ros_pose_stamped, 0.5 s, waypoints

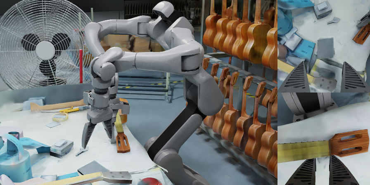R 312 3 16, 0 0 -100, 26 97 0, 44. L 464 311 188, 6 -16 -98, -94 -34 0, 118. Base. Camera 732 1522 853, -33 -88 -34, -94 35 0
right_pose: {position: {x: 0.3120, y: 0.0026, z: 0.0156}, orientation: {x: -0.129, y: -0.992, z: 0.000, w: 0.001}}
right_gripper: {position: 0.0442}
left_pose: {position: {x: 0.4640, y: 0.3109, z: 0.1876}, orientation: {x: 0.816, y: -0.572, z: 0.071, w: 0.050}}
left_gripper: {position: 0.1184}
base: {forward: 0.0000, left: 0.0000, turn_left: 0.000}

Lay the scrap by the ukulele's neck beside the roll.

right_pose: {position: {x: 0.3181, y: -0.0010, z: 0.0202}, orientation: {x: -0.124, y: -0.992, z: 0.000, w: 0.002}}
right_gripper: {position: 0.0428}
left_pose: {position: {x: 0.4640, y: 0.3109, z: 0.1877}, orientation: {x: 0.816, y: -0.571, z: 0.070, w: 0.051}}
